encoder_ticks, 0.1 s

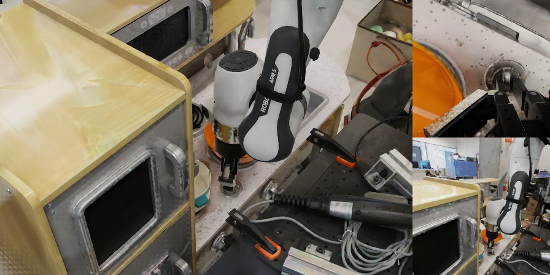R joints -10 56 2 -119 -30 176 -8, 500 -23 94, 0 0 -100, -49 87 0, 18. Camera 34 556 991, 48 -51 -71, -73 -68 0
1934,2690,2069,693,1703,4052,1956,18

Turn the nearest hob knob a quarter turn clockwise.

1924,2662,2077,671,1701,4040,1950,18
